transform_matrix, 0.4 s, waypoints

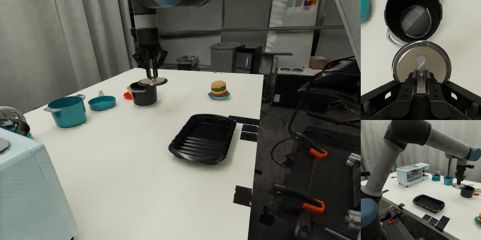R 704 -37 151, -1 0 -100, -53 -85 0, 12. Camera 182 490 336, 54 -71 -46, -81 -59 -4
matrix: 0.849 -0.529 -0.012 0.704 -0.529 -0.849 0.003 -0.037 -0.012 0.004 -1.000 0.151; gripper: 0.012

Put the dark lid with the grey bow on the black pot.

matrix: 0.848 -0.530 -0.009 0.763 -0.530 -0.848 0.002 -0.065 -0.008 0.003 -1.000 0.149; gripper: 0.000
